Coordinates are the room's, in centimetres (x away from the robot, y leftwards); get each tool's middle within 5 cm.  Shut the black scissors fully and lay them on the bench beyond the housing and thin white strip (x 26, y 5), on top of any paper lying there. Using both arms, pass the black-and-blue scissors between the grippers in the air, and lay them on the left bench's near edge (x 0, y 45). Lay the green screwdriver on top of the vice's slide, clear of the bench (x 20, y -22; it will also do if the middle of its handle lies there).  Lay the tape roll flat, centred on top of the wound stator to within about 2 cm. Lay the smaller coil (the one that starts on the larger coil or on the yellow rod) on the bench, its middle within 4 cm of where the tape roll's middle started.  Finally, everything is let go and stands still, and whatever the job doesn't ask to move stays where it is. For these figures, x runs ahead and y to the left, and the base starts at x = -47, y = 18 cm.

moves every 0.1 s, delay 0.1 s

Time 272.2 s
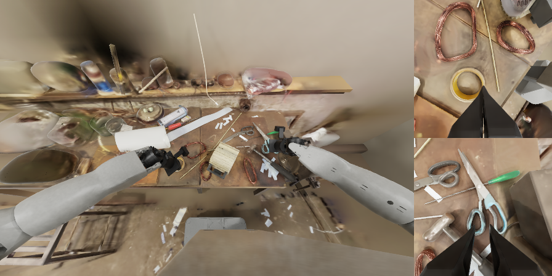C558 R594668341503587550600500493027e656603229 L463667310529594519554500416000e369591229 E500558

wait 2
L500502500500500500514
L500503500500500500510
L500506499500500500525
L500508499500500500515
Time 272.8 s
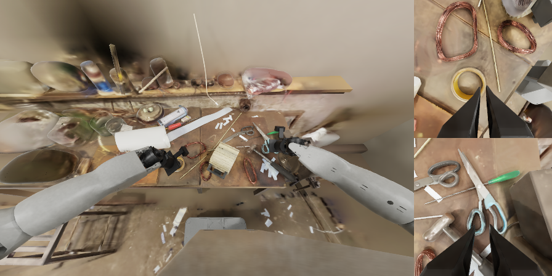C558 R594668341503587550600500493027e656603229 L463667311529594519554500416014e369591229 E500558

L501510499500500500517e499496506
L501509499500500500510e499494508
L500510503500500500506
L497510511
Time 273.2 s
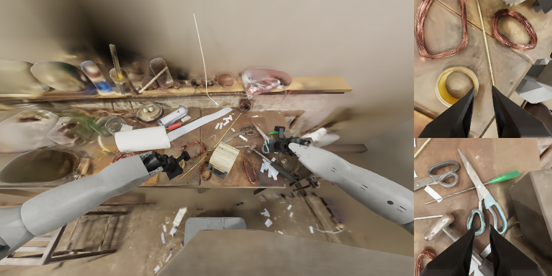C558 R594668341503587550600500493027e656603229 L464673307530594517553498415033e370591230 E500558

L497517506
L502519500
L503512499
L502504499e500498504
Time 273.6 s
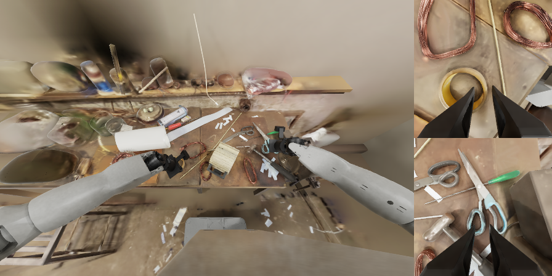C558 R594668341503587550600500493027e656603229 L463678310529594519554500416034e371593231 E500558

L500500500500500500467e498495504
L500498502501500500467
L500497503500500500481
L499499501500500500491
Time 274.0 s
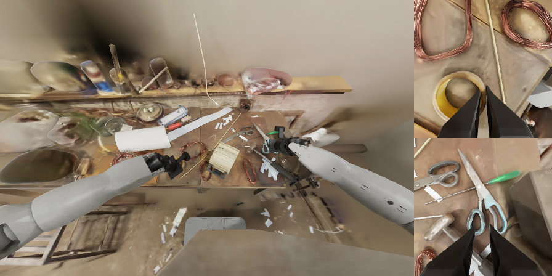C558 R594668341503587550600500493027e656603229 L464679310529594519554501416010e371593232 E500558

L500499501500500500491
L500499500500500500491
L500499501
hold
hold
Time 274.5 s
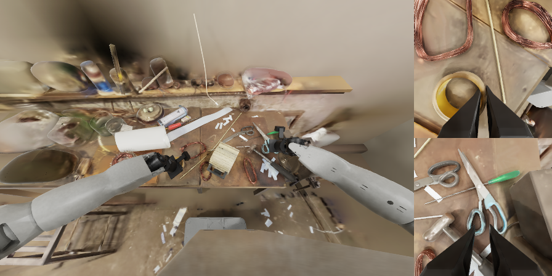C558 R594668341503587550600500493027e656603229 L464679310529594519554501416010e371592232 E500558

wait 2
L500494500
L500487500
L499482499
L499478501
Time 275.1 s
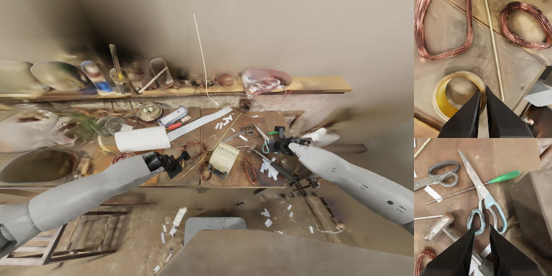C558 R594668341503587550600500493027e656603229 L463677310529594519554500416010e370591232 E500558

L499480502
L499484501e495486505
L500491500e496489505
L499494503
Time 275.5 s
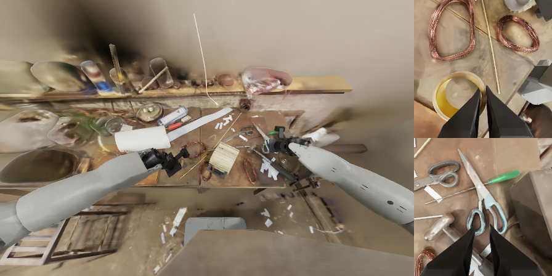C558 R594668341503587550600500493027e656603229 L464670309529594518554499416010e368588232 E500558

L499496505
hold
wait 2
L497488500
L493477500
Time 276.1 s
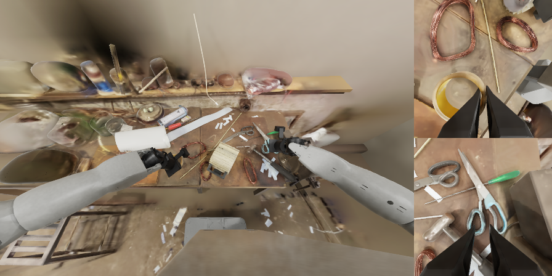C558 R594668341503587550600500493027e656603229 L463669309529594518554500416010e368585233 E500558

L484460501
L478450501
L467450499
L459454499
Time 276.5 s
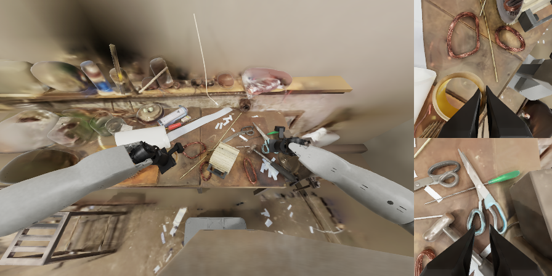C558 R594668341503587550600500493027e656603229 L458654309530594519553500415010e363576229 E500558

L446470498
L439482499
L434495498
L433502497
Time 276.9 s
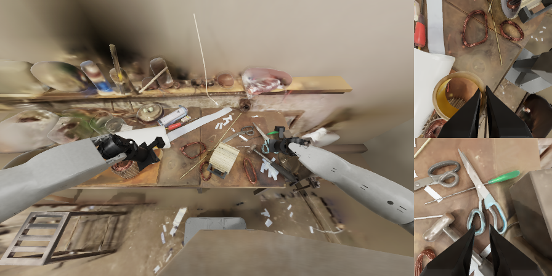C558 R594668341503587550600500493027e656603229 L440643309530593519553500415010e358558220 E500558

L435507495
L436508493
L438507493
L440506495
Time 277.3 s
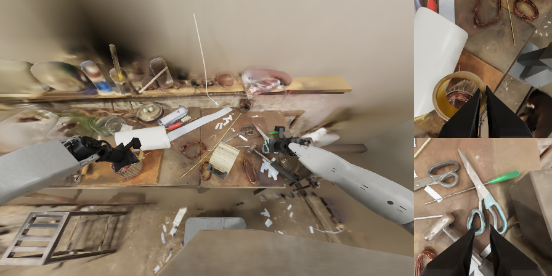C558 R594668341503587550600500493027e656603229 L416644308530593520553501415010e356546211 E500558

L453505496
L466505496
L485503497
L495502497
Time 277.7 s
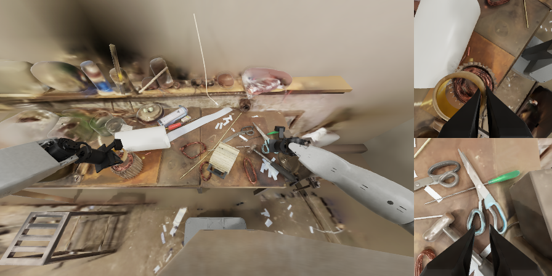C558 R594668341503587550600500493027e656603229 L398645308528594520554502416010e356540207 E500558

L501502497
L502502497
L502502498
L501502498
L501501498
hold
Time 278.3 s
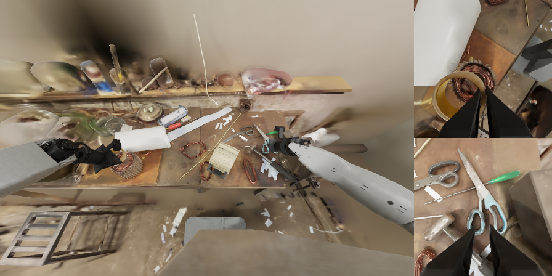C558 R594668341503587550600500493027e656603229 L398645307528594520554501416010e356540206 E500558

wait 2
L506507498
L511515496
L510518496
L507517497
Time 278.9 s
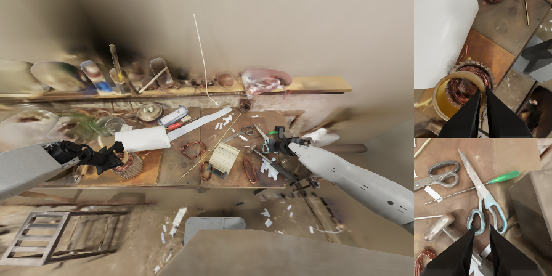C558 R594668341503587550600500493027e656603229 L400649306529594519554501416010e356541207 E500558

L502509501500499500515
L500503502501499501515
L499500502501500501513
L498499501
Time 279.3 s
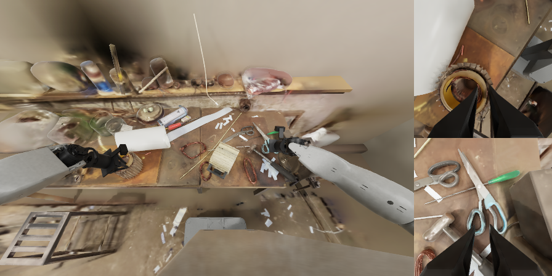C558 R594668341503587550600500493027e656603229 L402652306529594519554501416023e356543208 E500558

L498500501
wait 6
L501489500
L502478500
L518478501501496498500
L532480505502491497500
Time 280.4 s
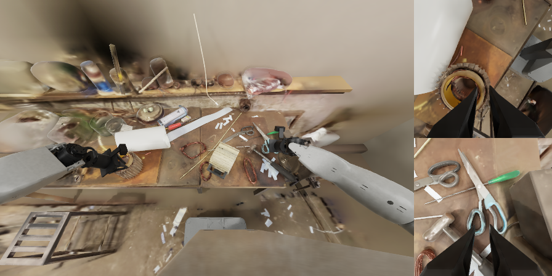C558 R594668341503587550600500493027e656603229 L403649305529594519555500416023e356542208 E500558

L550491503502489495500
L561499502502489494500
L564504502502488494500
L564504502501488494500
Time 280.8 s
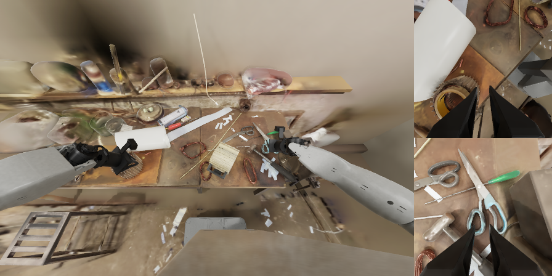C558 R594668341503587550600500493027e656603229 L419645307529592528569501427023e356544209 E500558

L563505502502489493500
L563508502502489493500
L562514501502488493500
L563516501502489493500
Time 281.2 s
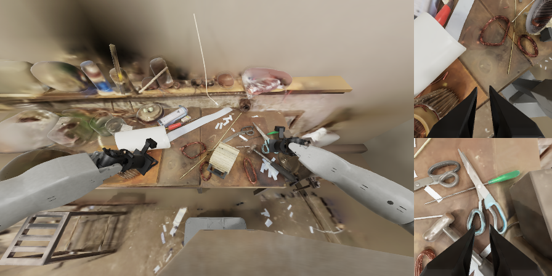C558 R594668341503587550600500493027e656603229 L441648309529588537581498442023e357557217 E500558

L563521499501489493500
L560521499501490493500
L542515499501493495500e515544512
L540514498500493495500e517544509
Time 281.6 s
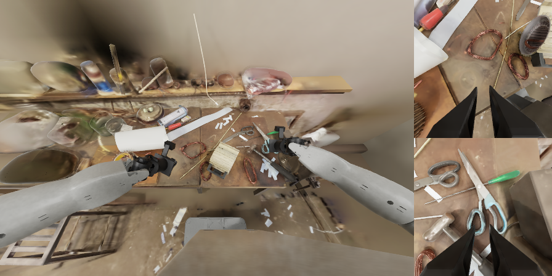C558 R594668341503587550600500493027e656603229 L462655310529585544589493455023e362574226 E500558

L526512497500494497500
L539519496500492496500
L549521498500490494500
L558522501501488493500e538563512
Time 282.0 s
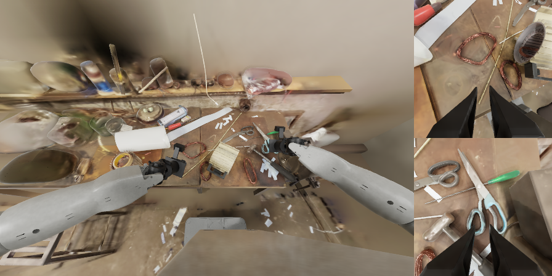C558 R594668341503587550600500493027e656603229 L472659311527583549593491464023e368588229 E500558

L552519498500490494500e535555508
L542516497500492495500e531544504
L525508498500496496500
L510502500
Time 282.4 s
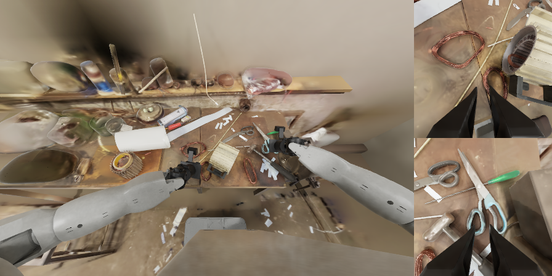C558 R594668341503587550600500493027e656603229 L489666310527581552595485475023e378605232 E500558

L497500502
L497499502
hold
hold
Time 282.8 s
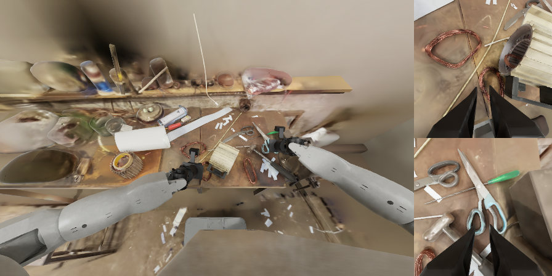C558 R594668341503587550600500493027e656603229 L490666310527581552595484475023e380607232 E500558

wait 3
L501502502
L501505503
L502506504500500501500
L503506503
L505505503499501500500
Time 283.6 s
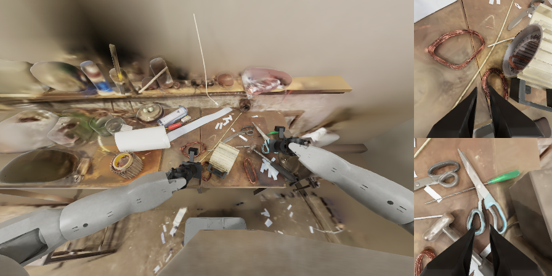C558 R594668341503587550600500493027e656603229 L489668312526581553596485476023e380607232 E500558

L503505503
L502506503499501501500
L504507503
L505506502
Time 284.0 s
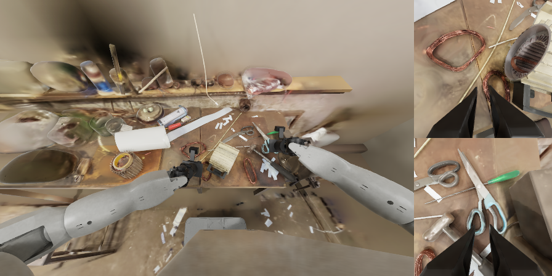C558 R594668341503587550600500493027e656603229 L489669313525581552596486476023e381608233 E500558

L504506502499502500500
L504506502
L503506503499501501500
L504506502
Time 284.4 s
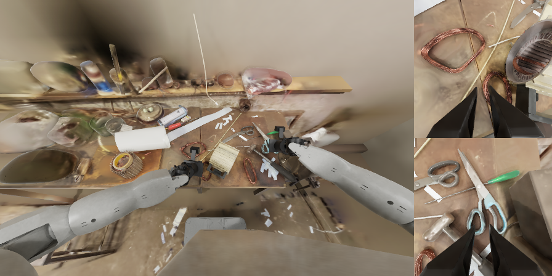C558 R594668341503587550600500493027e656603229 L489672315525582551596486475023e382609234 E500558

L505507502
L503506501
L502507500
L503507499e505507496
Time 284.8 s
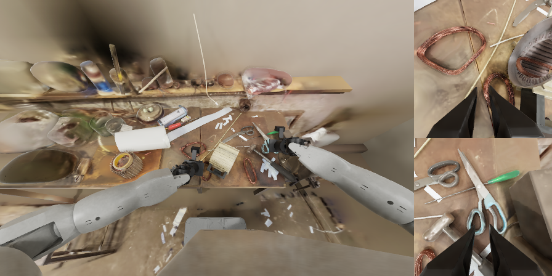C558 R594668341503587550600500493027e656603229 L490674316525582551596487475023e384610234 E500558

L503507499e505507496
L504508496
L503508496
L502507497
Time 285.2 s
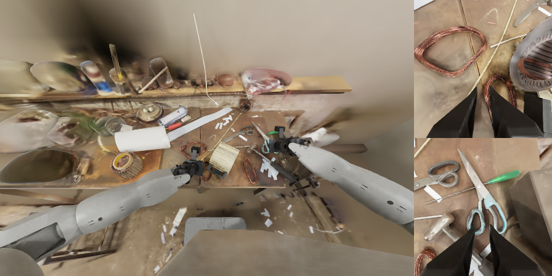C558 R594668341503587550600500493027e656603229 L490675317525582552596487475023e385612234 E500558

L503507497
L503507497
L504507497
L503507497
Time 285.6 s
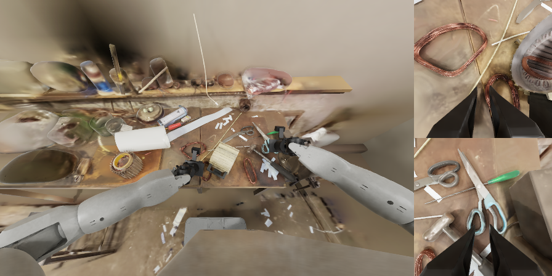C558 R594668341503587550600500493027e656603229 L490677316525582551596487475023e385612234 E500558

L503507498
L503507497
L502508497
L500500500500500500500
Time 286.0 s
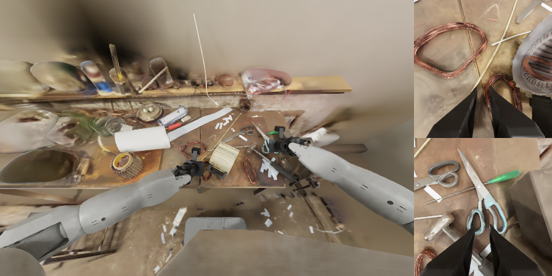C558 R594668341503587550600500493027e656603229 L490678317525581552596487475023e385613233 E500558

L500500500
hold
L502501498
hold
L501500499
L500500499500500500477
L501500499500500500477
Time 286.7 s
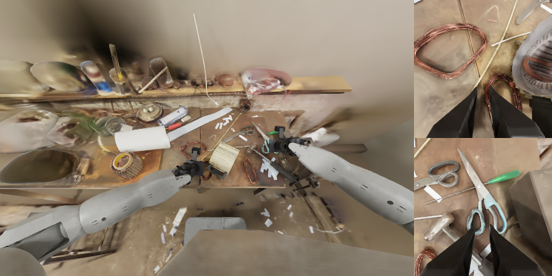C558 R594668341503587550600500493027e656603229 L490678317525581553596486475017e385613234 E500558

L500501499500500500490
hold
hold
hold
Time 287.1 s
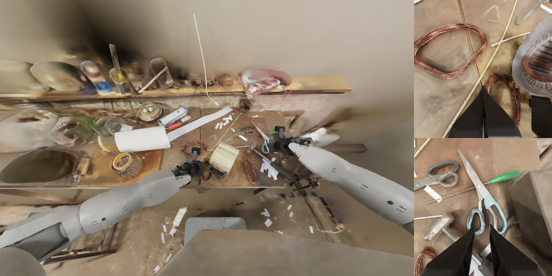C558 R594668341503587550600500493027e656603229 L490678317525581553596487475000e385612233 E500558

L497493500
L494486500
L489481501
L482480505
L479482506
L481484505
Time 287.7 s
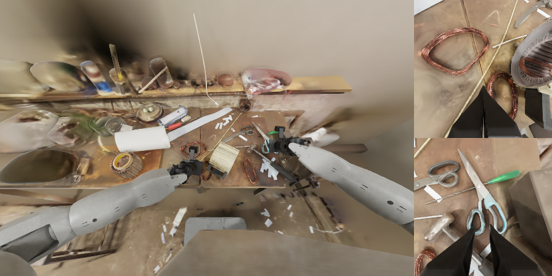C558 R594668341503587550600500493027e656603229 L486673317525582552596486475000e382609233 E500558

L489490503
L495495502e498499496
L500498501e501502497
L502499500
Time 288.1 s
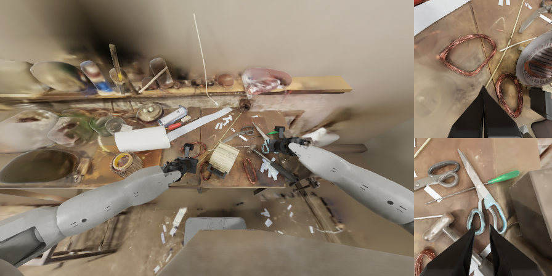C558 R594668341503587550600500493027e656603229 L481669319524582553596487475000e379605232 E500558

L503500497
L502499499
hold
hold
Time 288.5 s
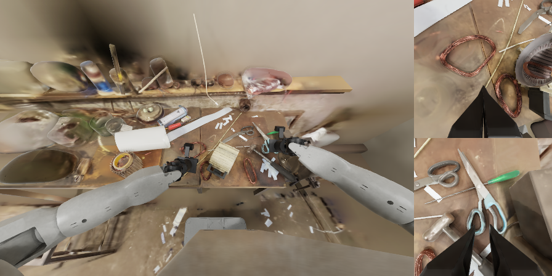C558 R594668341503587550600500493027e656603229 L482669318525581553596487475000e379605232 E500558

hold
L504501499499500500514
L508502498498500500509
L514504496497500500520
L518505496497500501512
